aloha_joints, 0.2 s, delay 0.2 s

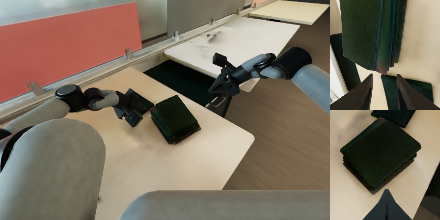R joints -22 52 -12 -126 17 45 -66, 525 -107 196, 16 69 -71, 97 -22 1, 0. L joints -6 70 -5 -124 -27 -35 -48, 487 167 129, 33 -54 -77, -40 66 -64, 29. Torso joints 559. Base. Camera 65 62 546, 71 2 -70, 1 -100 -2
[-0.099, 1.224, -0.096, -2.170, -0.465, -0.618, -0.844, 0.32, -0.390, 0.906, -0.218, -2.200, 0.295, 0.782, -1.158, 0.00, 0.559, 0.000, 0.000, 0.000]

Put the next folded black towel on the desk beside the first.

[-0.086, 1.226, -0.109, -2.229, -0.480, -0.600, -0.856, 0.33, -0.390, 0.906, -0.218, -2.200, 0.295, 0.782, -1.158, 0.00, 0.559, 0.000, 0.000, 0.000]
